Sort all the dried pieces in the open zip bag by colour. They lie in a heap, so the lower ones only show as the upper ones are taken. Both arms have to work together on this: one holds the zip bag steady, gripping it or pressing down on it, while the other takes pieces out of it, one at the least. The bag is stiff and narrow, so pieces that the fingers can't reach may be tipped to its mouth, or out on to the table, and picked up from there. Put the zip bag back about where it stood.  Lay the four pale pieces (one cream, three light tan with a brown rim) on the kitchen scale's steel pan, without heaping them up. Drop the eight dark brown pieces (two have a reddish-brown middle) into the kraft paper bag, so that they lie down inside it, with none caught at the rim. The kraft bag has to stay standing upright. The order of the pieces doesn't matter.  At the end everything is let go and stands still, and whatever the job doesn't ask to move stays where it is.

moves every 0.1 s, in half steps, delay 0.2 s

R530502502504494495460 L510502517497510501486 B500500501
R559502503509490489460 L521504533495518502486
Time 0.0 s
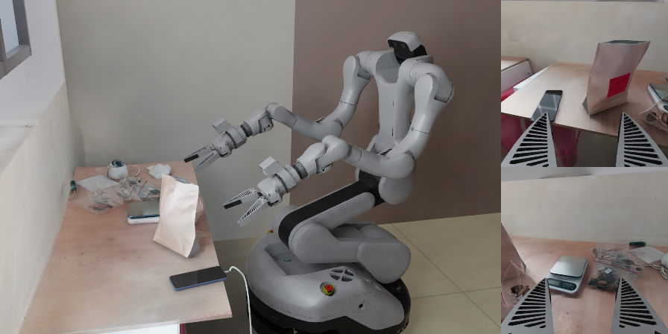C520 R438669726418543462459502591119e585650782 L481674626417545467462498592119e631651677 E500530

R575506503511486485460 L529506540492522503493
R576506504511484485460 L530506541491522505500
R578506507511486485468 L530508541492524503500
R550504504508490490492 L521508526495516502500
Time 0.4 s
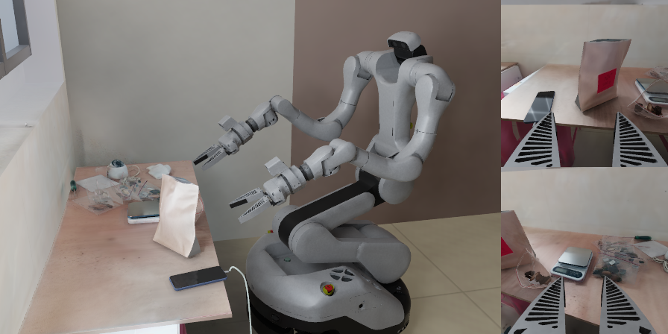C520 R449669727425551459452501588056e585651785 L485675633413543475473501596103e638652674 E500530

R551506502505490493500 L520504526495516502500
R536504502505494493500 L512502523497512503500
R550506504509492489500e429482618 L517504527497514503500
R569506501514488482500e403466643 L522504540494520504500
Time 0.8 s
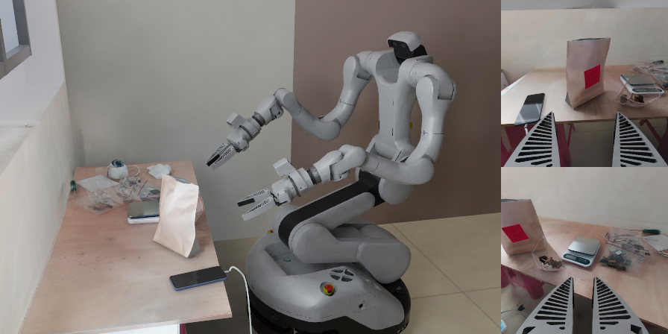C520 R459669728431557456446500584034e584652790 L489676638410541484485505599104e647653671 E500530

R559504520515490485500e407464639 L519502527495514502500
R579506533519488480500e409454639 L521504528495516502500
R597508539523484477500e414446633 L523502542494522504500
R608508543523482475500e421442621 L529506545494524504500
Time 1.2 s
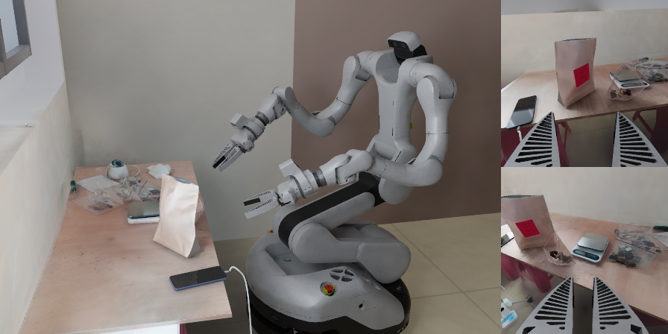C520 R466670723436560453442502581034e578651800 L492676644408539492495508600104e653652669 E500530

R588506544521486481500e435446603 L521504528497514503500
R590504544521486481500e445448583 L520504524495514502500
R587504541520486483500e446436592 L524502536494520504500
R581502534518486484500e444418602 L530504543491524505500
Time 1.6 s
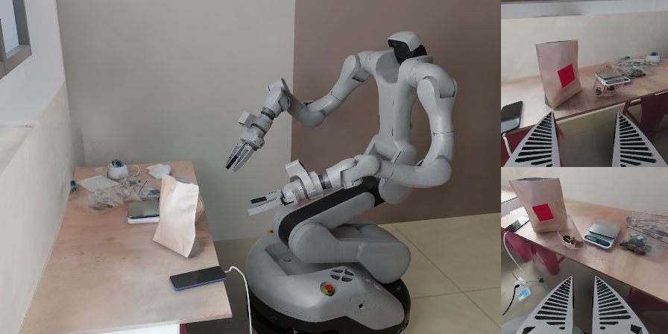C520 R480671725447570452435502576034e569644814 L497677652407537503508511599104e660651666 E500530

R532494531511494494500 L521506526495516502500
R520488524510496496500 L522508525495516502500
R557498509509490489500e465432546 L525504534494520504500
R555488513511490489500 L529508538494522504500
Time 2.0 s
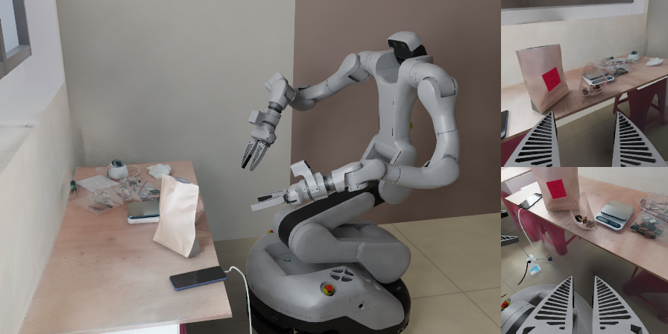C520 R495673729459580455428502570034e560633829 L501678659407535514521516596104e665649663 E500530

R528486512506494496500 L520506526497514501500
R527484509506492496500 L520506526495516502500
R557496504509488489500e475446518 L526504537494520504500
R567494506512486488500e471436516 L530508541494524504500
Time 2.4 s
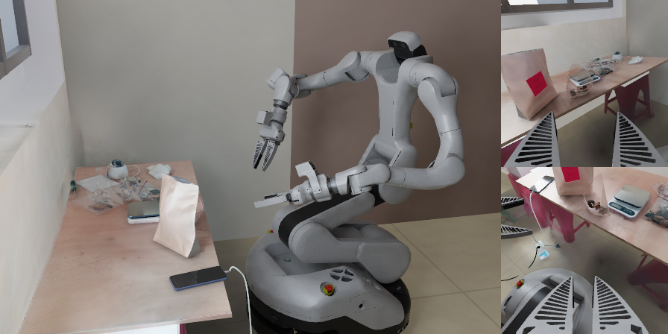C520 R507674730469585458424504565034e555622835 L505678665409533525533520592104e668647661 E500530

R529480504504494495500 L521506528497516501500
R527484503504494495500 L526506535495520502500
R554498505508490490500 L535506556491530505500
R536494502505492493500 L527506539492522503500
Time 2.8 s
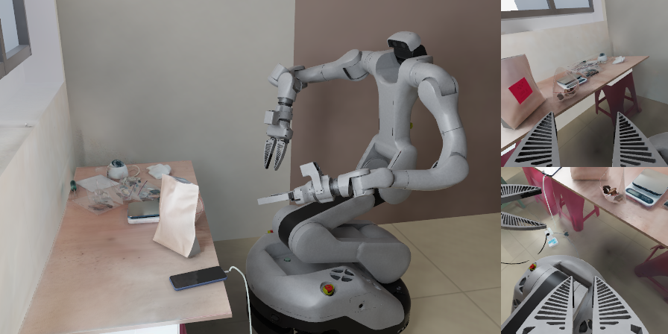C520 R518674731479590461419507559034e551614837 L510679672413533536544524586104e669645658 E500530

R503486499 L528504538492522503500
R498494499e495470511 L536504554491530507500
Re495466513 L526504537493522506500
R486488498 L526504535494522504500
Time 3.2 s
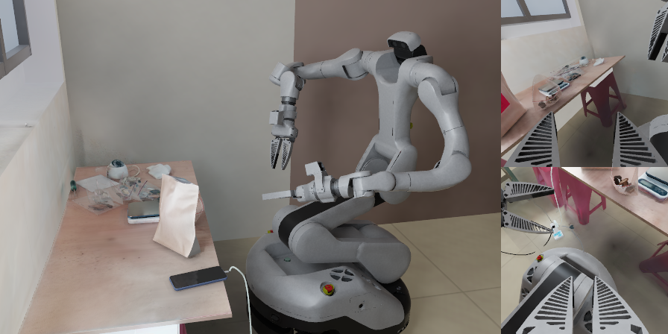C520 R525674732485592463417509555034e549610837 L516681682419533549558530575104e669642656 E500530

R491492501 L534504549491528505500
L524500536492522503500
Re495466511 L518500529494518504500
Re495462513 L521502533494518504500
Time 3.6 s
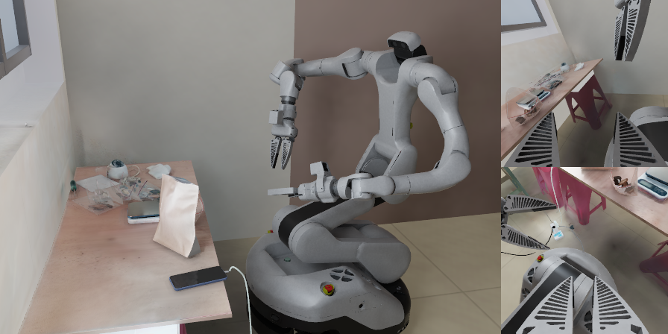C520 R524673732484591463417508556034e549606839 L523682691428533561569535563104e668641653 E500530

R485484494 L522502531494518504500
L516502524494514504500
R504504502 L510502513497510503500e490484483
R502504501e497472507 L510502513497508501500e491482481
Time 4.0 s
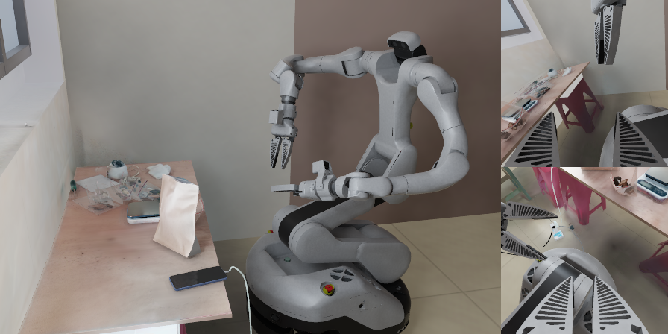C520 R524673732484591463417508555034e548602840 L527682698435534568575539553104e665640652 E500530

R502504501e496470509 L507498505497506503500
R491488496 L507498509497506503500
L506498511497508501500
R506504502 L508500512497508501500
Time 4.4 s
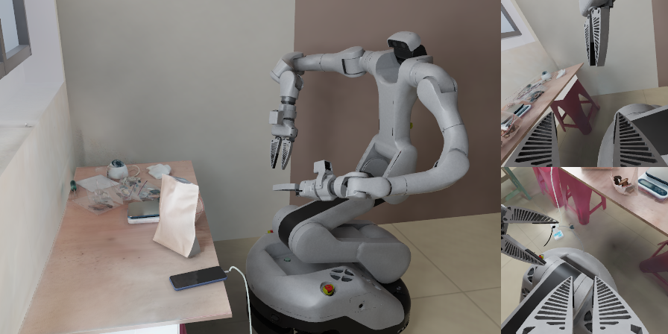C520 R524673732484591463417508556034e548600841 L529683700438535571578541548104e664637649 E500530

R504504502 L505498509497506501500e491484485
Re498478506 L507500509497506501500e492482484
Re498478506
R493490497 L499496497
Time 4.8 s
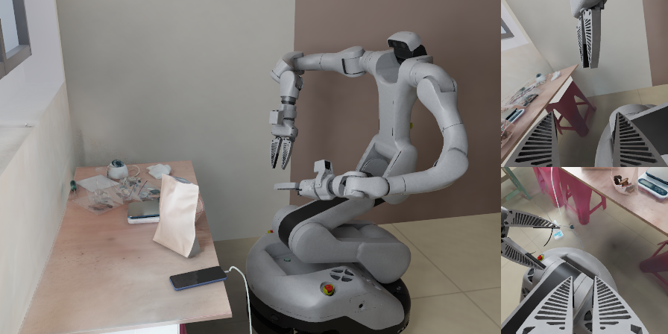C520 R525674732485592463417509555034e548599841 L530684703442536573580542543104e663636648 E500530

L498496499
R504504502 L498496499
L497496501
hold
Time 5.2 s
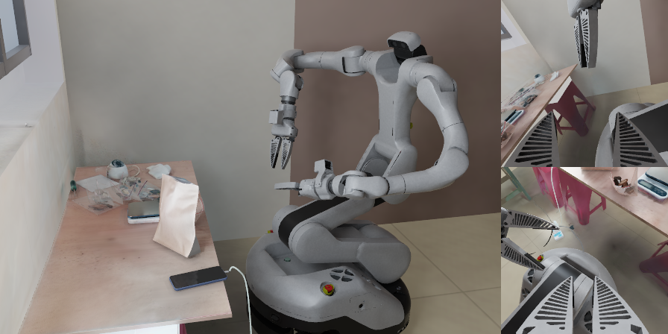C520 R524673732484591463417508556034e547597841 L531684703443537573580542542104e662635647 E500530

hold
B505501500
B510502500
B514502499
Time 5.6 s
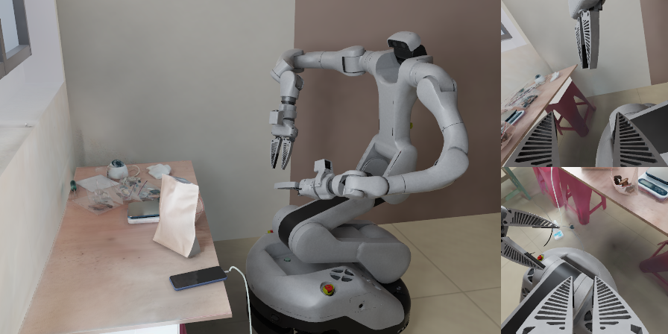C520 R524673732484591463417508556034e547596841 L530683703442536573580542542104e662635647 E500530

B518503499
B520504499
B521504499
B522504499
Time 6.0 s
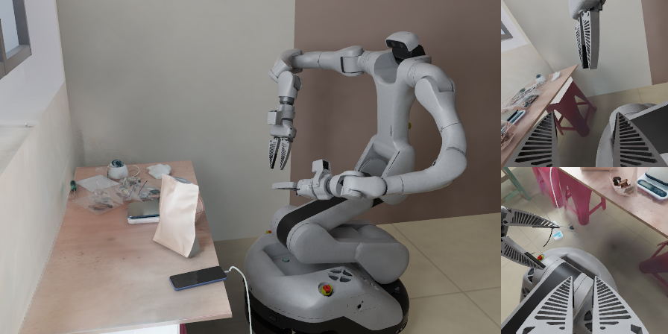C520 R522673731484591463417508556034e545596840 L528683702442536573580543542104e660635646 E500530

B522504499
B522504499
B522505499
B522505499
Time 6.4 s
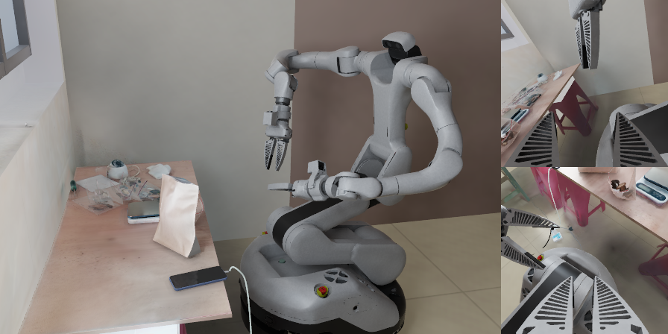C520 R518673728484591463417508556034e541596838 L524683700442536573580543542104e656635644 E500530

B522505499
B522505499
B522505499
B522504499
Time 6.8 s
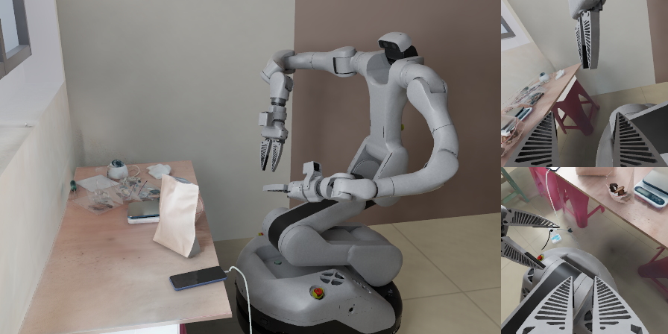C520 R514673726484591463417508556034e537596835 L520683697442536573580543542104e651635641 E500530

B522504499
B522504499
B522504498
B522505498
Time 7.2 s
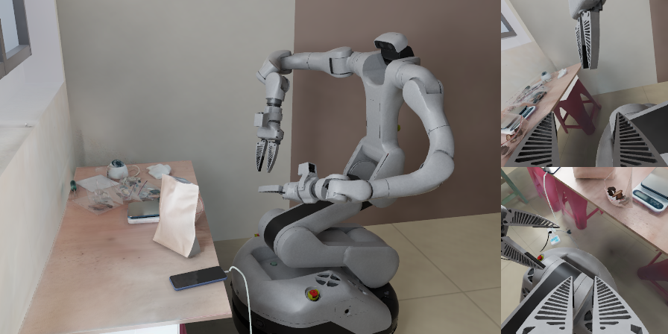C520 R509673723484591463417508556034e532596833 L515683695443536573580543542104e647635638 E500530

B522505499
B522505499
B522505499
B522505499
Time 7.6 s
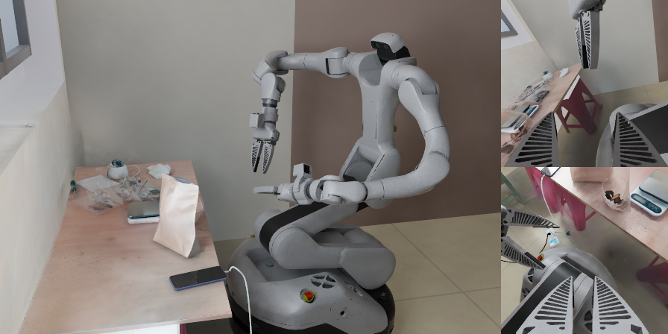C520 R505673721484591463417508556034e528596830 L511683692443536574580543542104e642635636 E500530

B521505498
B521504498
B521504498
B522504499
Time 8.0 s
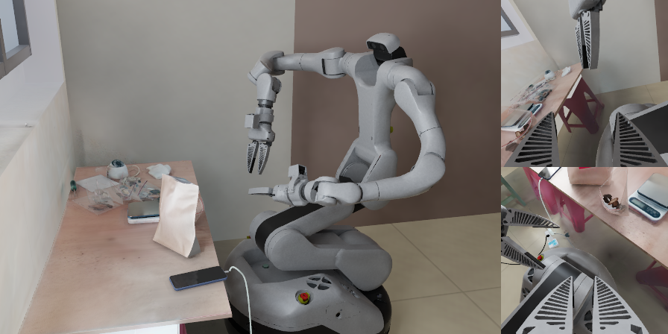C520 R501673718484591463418508556034e524596828 L507683690443536574580543542104e638635633 E500530

B522504499
B522505499
B522505498
B522505498
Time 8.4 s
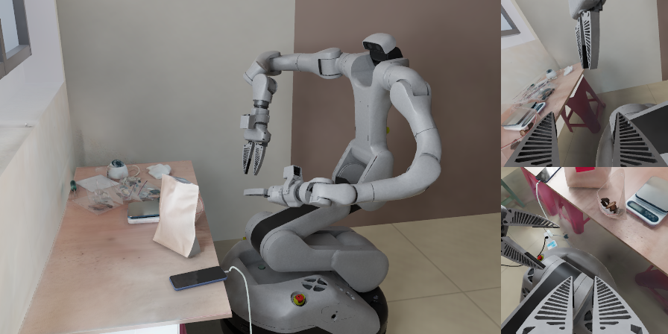C520 R497673716484591463418508556035e520596826 L502683687443536574580543541104e633635630 E500530

B522505498
B522505499
B522504499
B522504499
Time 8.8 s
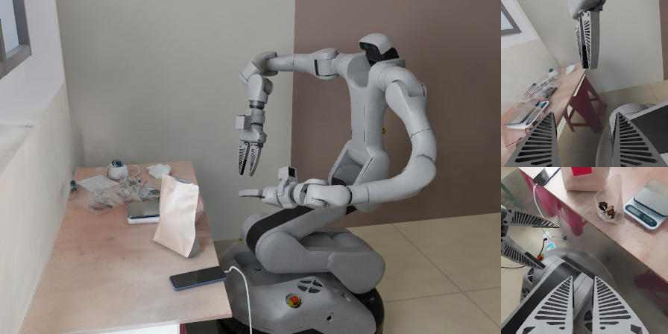C520 R492673714484591463418508556035e516596823 L498683685443536574581543541104e629635628 E500530

B522504498
B522505498
B522505499
B522505499
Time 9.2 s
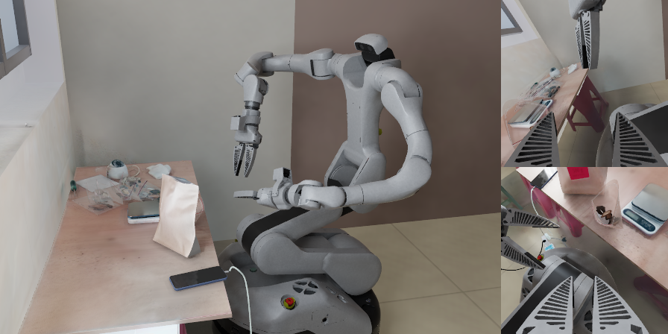C520 R488673711484591463418508557035e512596821 L493683683443536574581543541104e624635625 E500530

B522505499
B522504499
B521504498
B521504498
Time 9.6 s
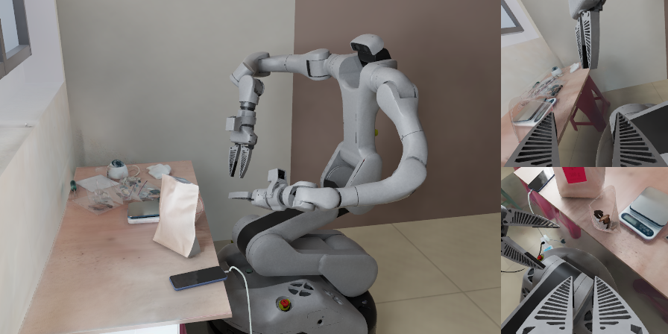C520 R484673709484591463418508557035e508596818 L489683680443536574581543541104e620635622 E500530

B521505498
B522505499
B522505499
B522505499
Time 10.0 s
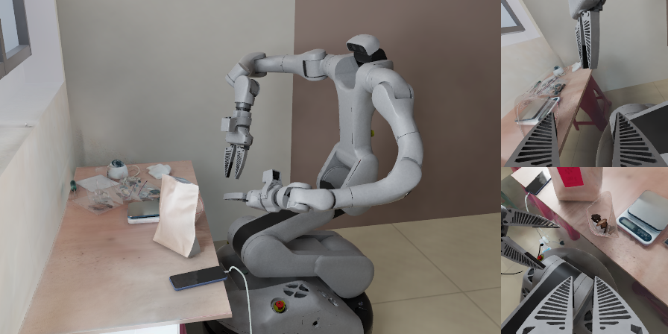C520 R479673707484591463418508557035e504596816 L485683678444536574581543541104e616635620 E500530

B522505498
B522504498
B522504498
B522504499
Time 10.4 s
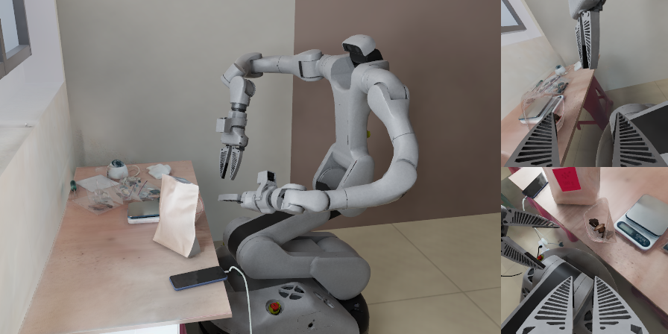C520 R475673704484591463418508557035e500596813 L480683675444536574581543540104e611635617 E500530

B522505499
B522505499
B522505499
B522505498
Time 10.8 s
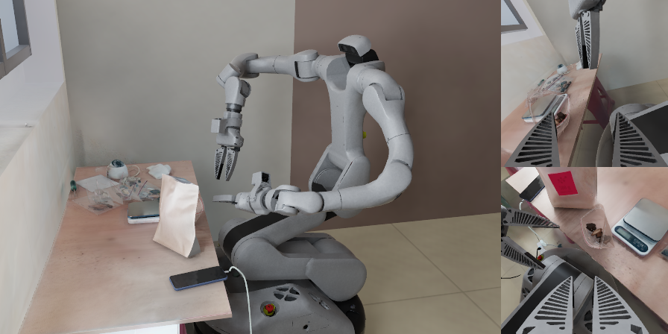C520 R471673702484591463418508557035e496596811 L476683673444536575581543540104e606635614 E500530

B521504498
B521504498
B521504499
B522505499
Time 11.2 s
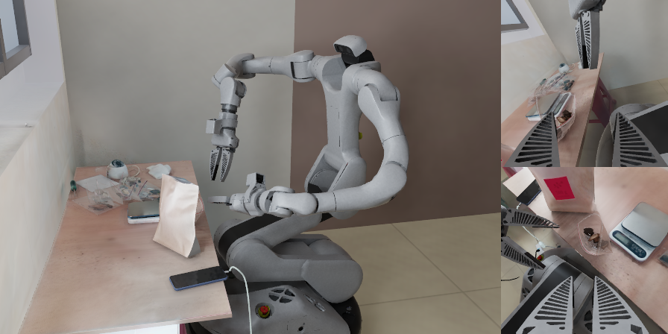C520 R466673699483591463419508557035e492596809 L472683671444536575581543540104e602635612 E500530

B522505499
B522505499
B522505498
B522505498
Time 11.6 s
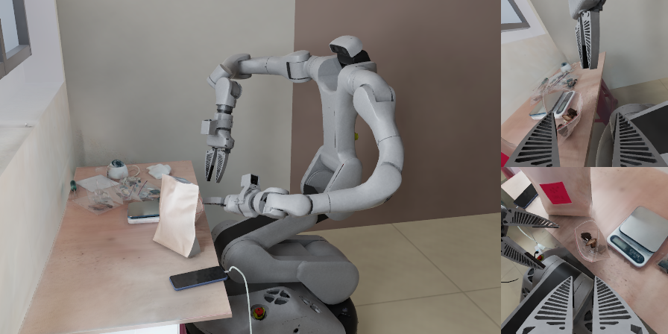C520 R462673697483591463419508558035e488596806 L467683668444536575581543540104e598635609 E500530

B522505498
B522504499
B522504499
B522504499
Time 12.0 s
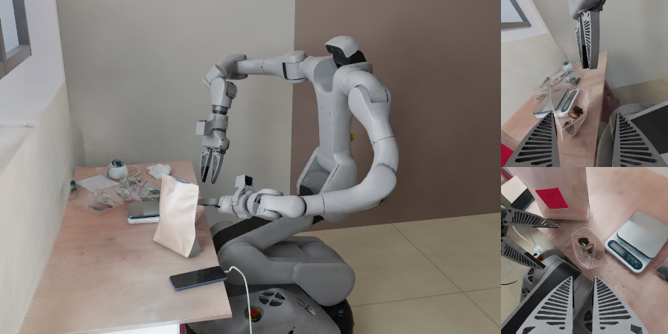C520 R458673695483591463419508558035e484596804 L463683666444536575581543540104e593635606 E500530

B517504499
B512503499
B507503499
hold
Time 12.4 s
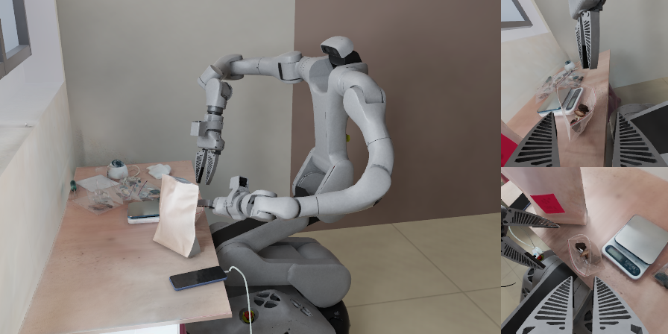C520 R454673693483591463419508558035e480596802 L459683664445536575581543540104e589635604 E500530

hold
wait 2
R500500494499510502500 L483510506
R503500486499518502500 L466522515
R511502478497526501500 L450528524
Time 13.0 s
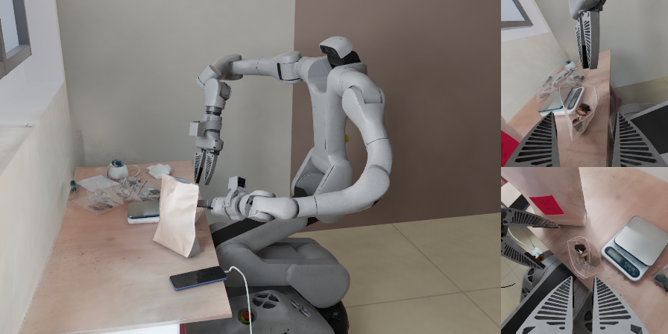C520 R453673692482591463420508559035e479596801 L458683664445536575582542540104e587635604 E500530

R515502472497532501500 L443528531
R516504481498522499500e487476489 L459516523
R502486473497522503500 L465514523
R501488468497530503500 L464522531
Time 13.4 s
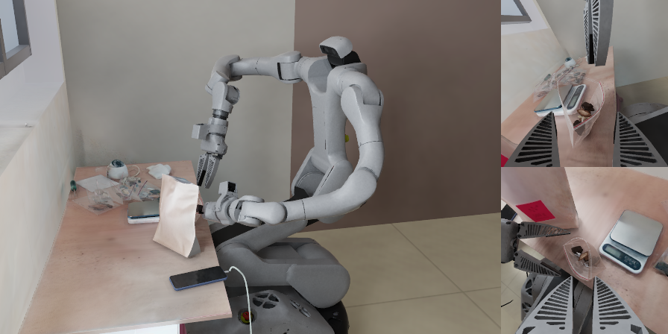C520 R455675689475591467432508573035e478595799 L449689669445536575582542540104e578638607 E500530

R499478459495536507500 L464522538
R494470455495536509500 L467518536
R498474456495534507500 L481510521
R503484460495534507500 L493502508
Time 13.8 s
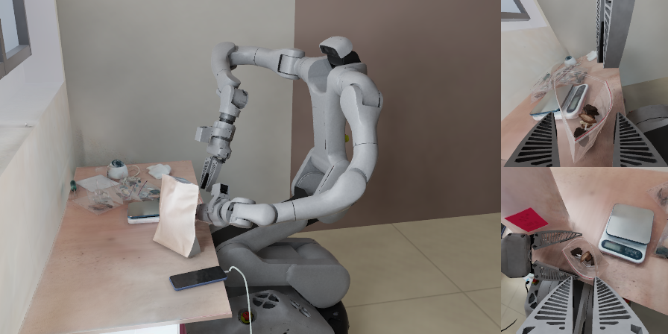C520 R457676685469591472450509586035e473581792 L443694675445536575582542540104e572640610 E500530

R507494466498534506500e479434389
R507500471499534504500e487448384
R493508474498534506500
R485520483499534504500
